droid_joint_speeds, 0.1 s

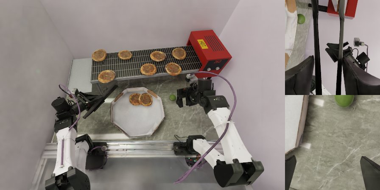R joints 3 55 54 -49 -12 -8, 240 -256 198, 61 25 -75, 30 -95 -7, 85. L joints 22 37 23 -6 62 -76, 226 218 237, 75 -64 -17, 18 -5 98, 38. Camera -121 -3 856, 51 -1 -86, -1 -100 1

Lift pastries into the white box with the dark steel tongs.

[0.00, 0.00, 0.00, 0.00, 0.00, 0.00, 0.00, 0.01, -0.02, 0.00, -0.02, 0.01, 0.00, 0.56]
